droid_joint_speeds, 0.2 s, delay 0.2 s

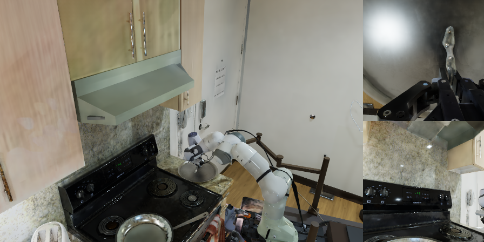R joints -16 59 -29 -78 13 138 61, 572 -501 50, -7 -27 -96, 98 -21 -1, 11. Camera 81 1318 1340, 30 -85 -43, -94 -33 0

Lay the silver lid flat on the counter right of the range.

[0.01, 0.00, -0.01, 0.00, 0.01, -0.01, -0.01, 1.00]
